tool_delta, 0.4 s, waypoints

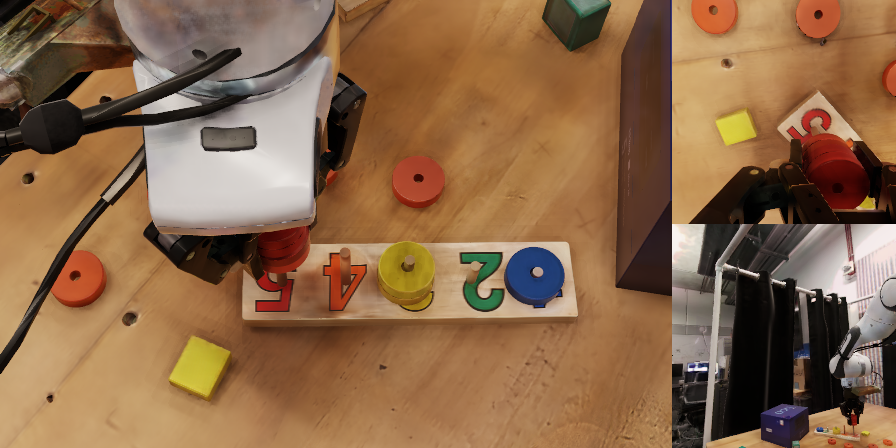R -38 507 250, 2 100 0, 69 -1 73, 37. Camera 581, 0 89 45, 100 0 0

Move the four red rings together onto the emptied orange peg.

R481518474501502467463
